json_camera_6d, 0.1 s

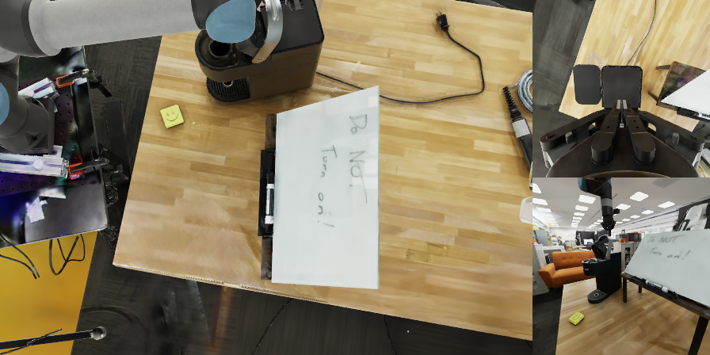R 49 -367 1114, 4 15 99, 23 96 -16, 1. Camera 1479, 0 -16 -99
{"arm": {"position": [0.049, -0.367, 1.114], "rotation": [0.971, -0.237, -0.004, 0.234, 0.960, -0.156], "gripper": 0.001}}

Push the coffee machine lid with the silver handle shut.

{"arm": {"position": [0.050, -0.364, 1.142], "rotation": [0.970, -0.242, 0.001, 0.239, 0.958, -0.155], "gripper": 0.000}}
